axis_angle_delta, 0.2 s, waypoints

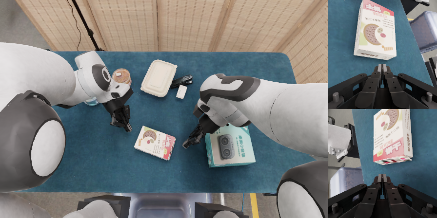R 309 -78 90, -51 55 -66, 69 -21 -70, 1. L 360 173 76, -55 -41 -73, -84 23 50, 1. Camera 148 10 847, 37 2 -93, 8 -100 1

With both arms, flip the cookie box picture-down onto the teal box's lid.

right position: 1.1 0.8 -0.9; rotation: 0.90 -0.44 -0.05 1.5; gripper: 0.0
left rotation: 0.47 0.60 0.64 0.1; gripper: 0.0
